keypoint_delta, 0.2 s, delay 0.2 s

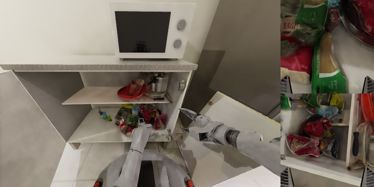R 276 401 356, -21 53 82, -13 -85 52, 119. L 0 715 486, -14 81 57, 97 0 23, 119. Base. Camera 813, 0 51 86, 100 0 0

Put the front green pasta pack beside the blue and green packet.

R500500500501504498499496502 L501503503495497501506499504 B500500500
